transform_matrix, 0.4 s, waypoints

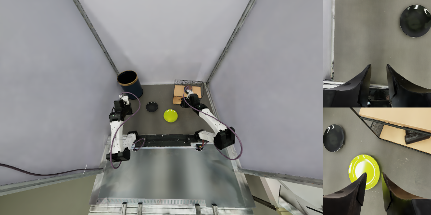R 303 -163 190, 70 38 -60, 23 -92 -32, 32. L 209 330 247, 70 7 -71, 9 -100 -1, 32. Camera -171 8 962, 49 4 -87, 0 -100 -4
right matrix: 0.674 0.225 0.704 0.303 -0.089 -0.921 0.380 -0.163 0.734 -0.318 -0.600 0.190; gripper: 0.032
left matrix: 0.710 0.086 0.699 0.209 0.057 -0.996 0.065 0.330 0.702 -0.007 -0.712 0.247; gripper: 0.032

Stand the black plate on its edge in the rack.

right matrix: 0.684 -0.016 0.729 0.298 -0.403 -0.841 0.360 -0.092 0.608 -0.540 -0.582 0.168
left matrix: 0.710 0.086 0.699 0.208 0.056 -0.996 0.065 0.330 0.702 -0.006 -0.712 0.247
